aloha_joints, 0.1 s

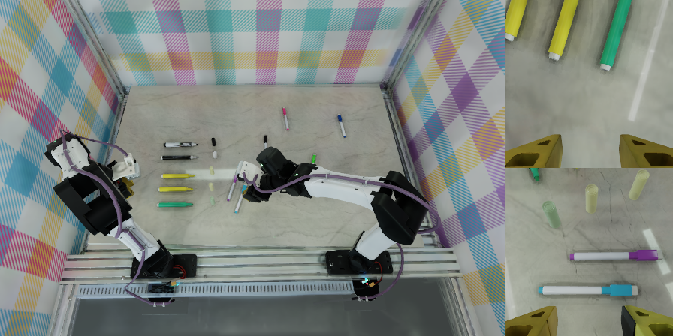R joints 53 90 54 -14 -13 -16, 221 40 109, 21 64 -74, 96 -29 2, 36. L joints 40 98 74 -82 21 115, 223 414 114, 2 -44 -90, -95 -29 12, 32. Camera -188 32 982, 48 -1 -88, -2 -100 0
[0.697, 1.702, 1.291, -1.433, 0.368, 2.005, 0.34, 0.924, 1.565, 0.946, -0.240, -0.231, -0.277, 0.39]

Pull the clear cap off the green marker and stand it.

[0.701, 1.724, 1.308, -1.459, 0.362, 2.019, 0.36, 0.924, 1.558, 0.939, -0.236, -0.241, -0.277, 0.38]
